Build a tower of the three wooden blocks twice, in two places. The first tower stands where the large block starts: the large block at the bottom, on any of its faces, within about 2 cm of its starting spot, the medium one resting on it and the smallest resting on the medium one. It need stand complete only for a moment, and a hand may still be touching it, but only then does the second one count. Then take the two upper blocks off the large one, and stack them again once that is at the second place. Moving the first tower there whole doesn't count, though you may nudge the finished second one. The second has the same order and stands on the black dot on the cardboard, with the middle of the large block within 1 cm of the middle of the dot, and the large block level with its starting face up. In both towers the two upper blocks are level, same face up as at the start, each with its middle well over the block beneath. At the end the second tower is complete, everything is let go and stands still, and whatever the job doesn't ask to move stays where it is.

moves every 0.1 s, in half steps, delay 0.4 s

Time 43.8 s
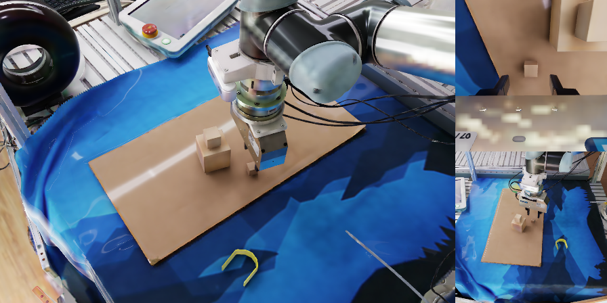C553 R512658371500600500533501406051

R500518500
R500538500
R500550500
R501550498
R501536498
R501526498
R500512500498500499460
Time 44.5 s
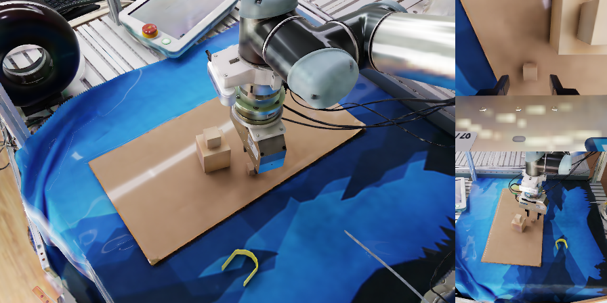C553 R512662371499600500533500406051

R501508498498500499460
R501502498500500500463
R500500500500500500481
R500500500500500500482
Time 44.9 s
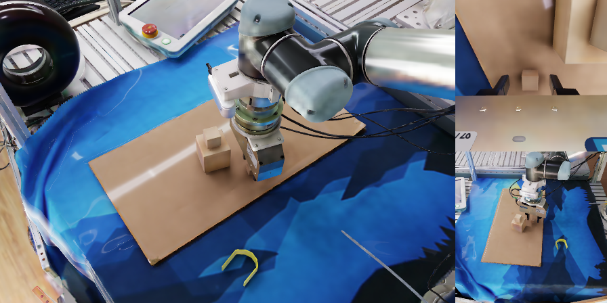C553 R512668371500600500533500406044

R500500500500500500482
hold
hold
hold
